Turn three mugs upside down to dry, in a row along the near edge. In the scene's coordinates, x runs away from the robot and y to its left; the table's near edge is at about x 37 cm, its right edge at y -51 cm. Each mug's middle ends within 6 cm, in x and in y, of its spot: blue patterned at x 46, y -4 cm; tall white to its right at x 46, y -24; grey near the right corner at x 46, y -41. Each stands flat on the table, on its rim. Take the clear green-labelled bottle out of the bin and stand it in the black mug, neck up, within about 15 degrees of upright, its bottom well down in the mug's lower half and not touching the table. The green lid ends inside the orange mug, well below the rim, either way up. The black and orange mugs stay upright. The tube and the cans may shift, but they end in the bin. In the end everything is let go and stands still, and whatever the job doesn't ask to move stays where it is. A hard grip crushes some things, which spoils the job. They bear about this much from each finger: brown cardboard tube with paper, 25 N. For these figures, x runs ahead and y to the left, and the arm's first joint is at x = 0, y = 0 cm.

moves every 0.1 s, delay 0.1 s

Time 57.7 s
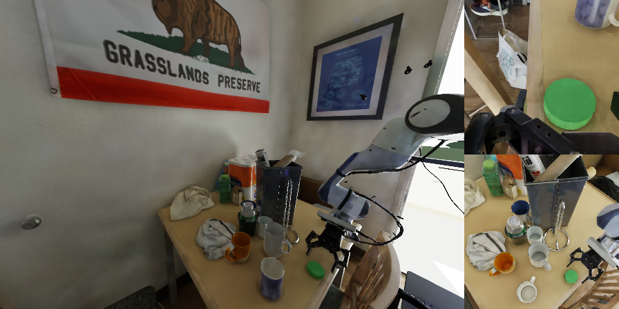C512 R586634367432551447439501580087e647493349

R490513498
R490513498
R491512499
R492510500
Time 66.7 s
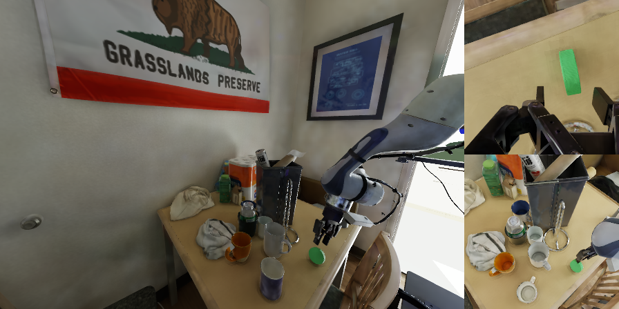C512 R596623383467593485415464462055e644473323

R494512496498479505500
R497513498498485503500
R498515498498490502500
R499515500499494500500
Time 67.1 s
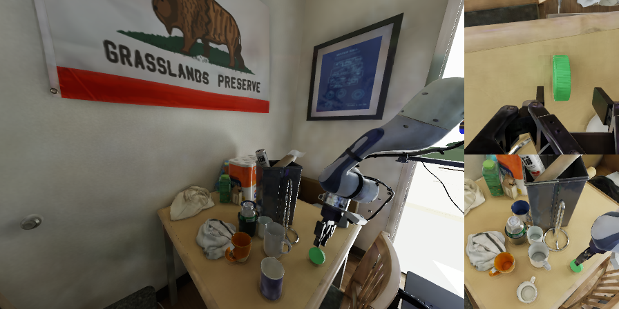C512 R594624381466591477425459449055e645475326

R499515499499496500500
R499515499500497499500
R499516499500497499500
R500514501
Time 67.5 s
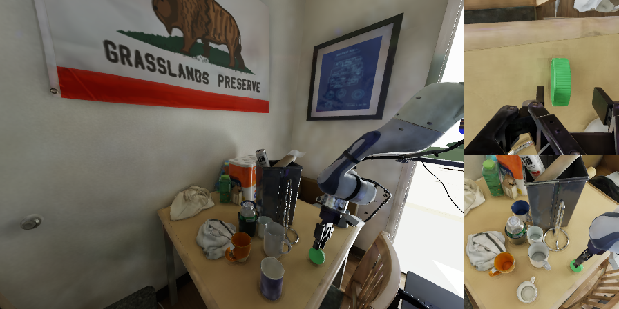C512 R593626380465590475427457447055e645476329

R502512502
R503510504
R503509504
R503508504
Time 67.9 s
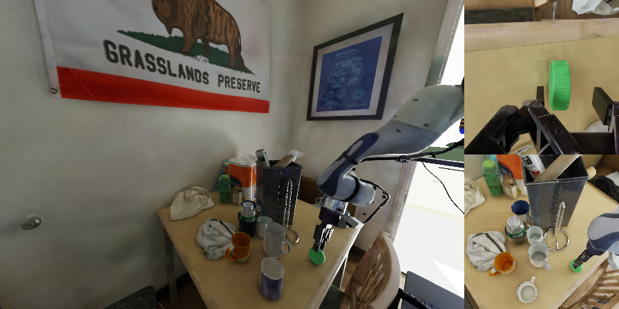C512 R592628379465590474428456446055e645477330

R504508504
R503508504
R503507504
R502505503
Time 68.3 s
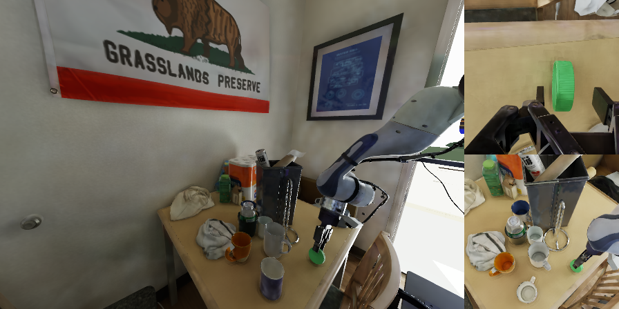C512 R593629380466591475428458445055e645477331

R502502502
hold
hold
hold
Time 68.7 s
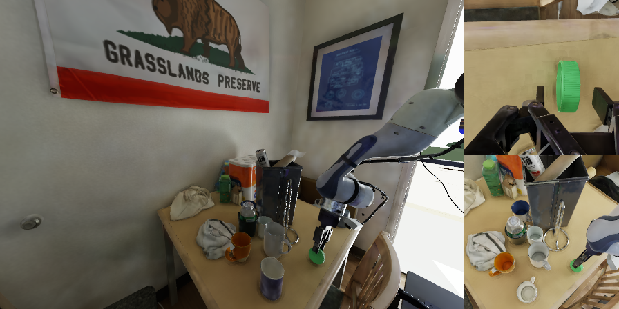C512 R593630380467591475427458445055e645478332

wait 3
R500498499
R500498499
R500498499
R500498499500499500460
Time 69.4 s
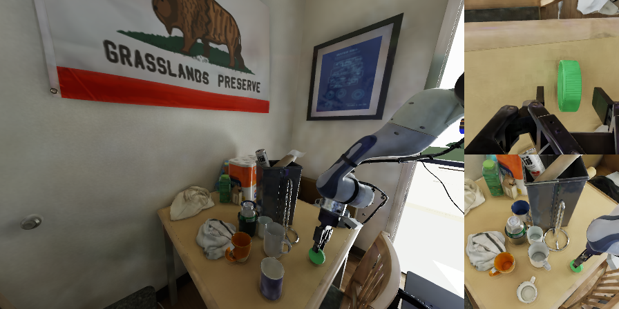C512 R593630381467591475427458446055e645478332

R500498499500499500460
R500498499500499500460
R500498499500500500460
R500499499500500500469
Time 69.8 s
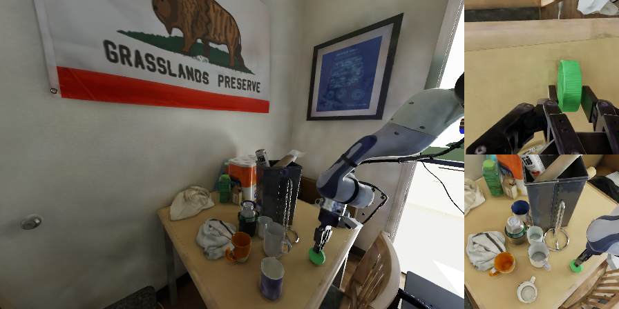C512 R593630381467591475427459445021e645478332

R500499498500500500479
R500499498499500500481
R500500498499500500481
R500500498499500500481
R500500498
R500500498
R500500498
hold
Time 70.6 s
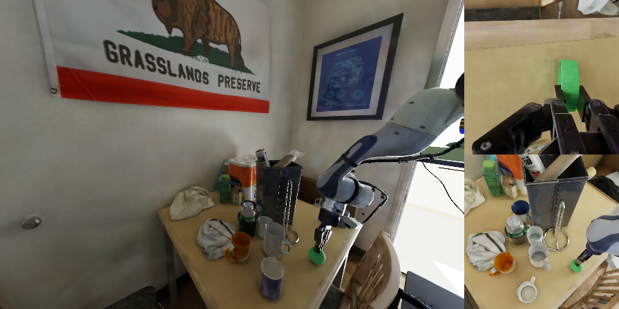C512 R593630381467591475427459445018e645478331

R498483499501500499490
R497466500
R494447500503500497490
R492433500504500495490
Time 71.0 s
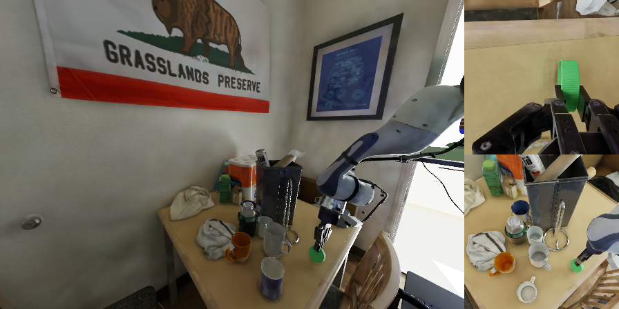C512 R592624381467591475427458446018e644475326

R487428499506500493490
R483428497506499493490
R476434496507499492490
R470439497506500493490
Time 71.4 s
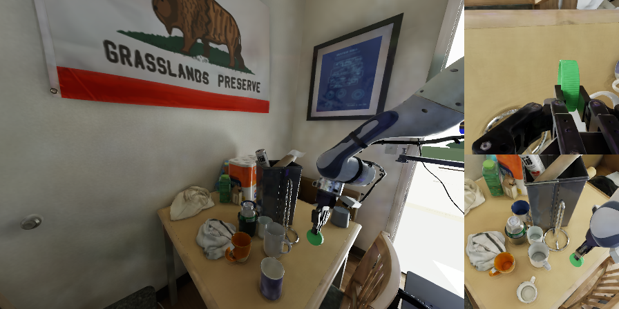C512 R587603381473594479425466444018e642469311

R459449500506500493490
R451457502505500493490
R448470504505500494490
R447480506504500495490
